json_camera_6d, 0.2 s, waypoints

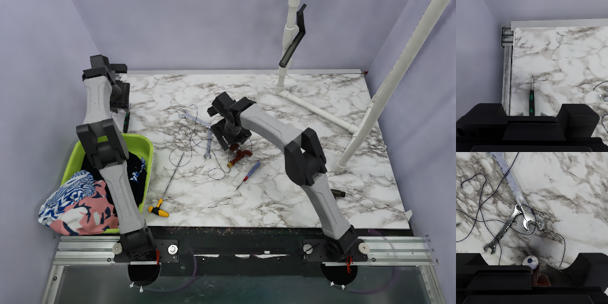R 24 -19 1062, -15 28 95, 83 -48 27, 67. L -411 -156 1084, -5 10 99, 100 0 5, 39. Camera 948, 0 -49 -87
{"right": {"position": [0.024, -0.019, 1.062], "rotation": [-0.529, -0.833, 0.158, 0.835, -0.479, 0.271], "gripper": 0.067}, "left": {"position": [-0.411, -0.156, 1.084], "rotation": [-0.002, -0.995, 0.098, 0.999, 0.003, 0.050], "gripper": 0.039}}

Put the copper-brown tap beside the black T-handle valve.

{"right": {"position": [0.026, -0.016, 1.069], "rotation": [-0.524, -0.836, 0.167, 0.840, -0.473, 0.267], "gripper": 0.069}, "left": {"position": [-0.411, -0.158, 1.080], "rotation": [-0.007, -0.996, 0.084, 0.998, -0.003, 0.058], "gripper": 0.039}}
